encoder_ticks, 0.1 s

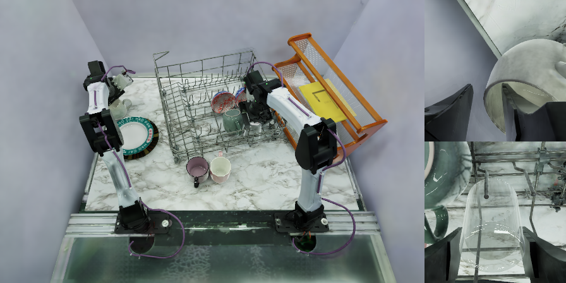R joints 24 115 103 -63 4 9, 378 -143 124, 25 4 -97, 24 -97 2, 63. L joints 19 142 129 -43 2 62, 562 527 78, 53 15 -83, -56 -67 -48, 35. Camera -166 47 948, 49 -1 -87, -1 -100 1
2320,3358,3215,1335,2092,2149,63,2269,3665,3516,1561,2073,2756,35

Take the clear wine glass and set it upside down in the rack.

2318,3370,3213,1328,2085,2149,22,2269,3665,3516,1561,2073,2756,36
